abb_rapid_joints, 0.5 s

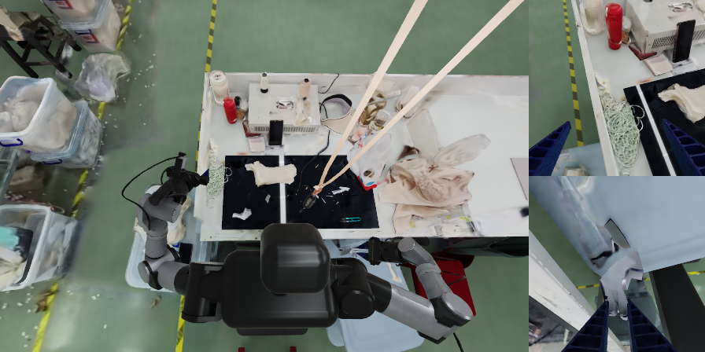R joints 47 -77 -10 -101 -114 53 -21, 103 -423 12, 7 37 -93, -98 19 0, 21. L joints -14 47 29 -131 59 87 83, 439 323 280, 78 -21 -59, -25 -97 1, 103. Camera 65 49 1215, 34 -2 -94, -1 -100 1
T_ROB_R: MoveAbsJ [46.6,-76.9,-10.5,-100.6,-114.0,53.4,-21.1], vmax, fine, tool0;
T_ROB_R: g_MoveTo 20.9;
T_ROB_L: MoveAbsJ [-13.5,46.7,28.9,-130.6,58.6,87.3,83.1], vmax, fine, tool0;
T_ROB_L: g_MoveTo 103.4;

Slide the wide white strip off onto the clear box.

T_ROB_R: MoveAbsJ [49.3,-74.2,-12.8,-95.6,-115.6,56.7,-29.0], vmax, fine, tool0;
T_ROB_R: g_MoveTo 9.4;
